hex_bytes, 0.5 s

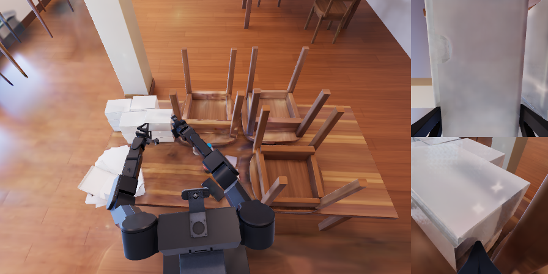R -219 1086 847, -61 38 69, 72 -9 68, 0. L -369 1093 834, 25 4 97, 0 100 -4, 70. Camera 1324, -2 82 57, 100 2 0

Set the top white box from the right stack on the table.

7F47927747BB7E1860FFF8337E87527E78047F853E
